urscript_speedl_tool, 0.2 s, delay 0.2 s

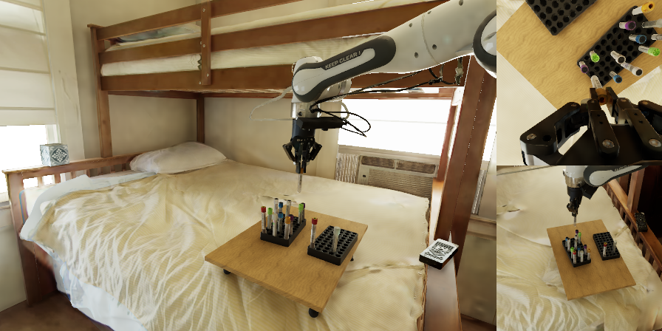R 182 202 870, 1 100 3, -96 2 -28, 16. Camera 617, 1 22 98, 100 -3 0

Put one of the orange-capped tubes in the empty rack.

speedl(in_tool([0.190, -0.004, 0.132, 0.01, 0.01, -0.01]), a=5)
rq_move(255)
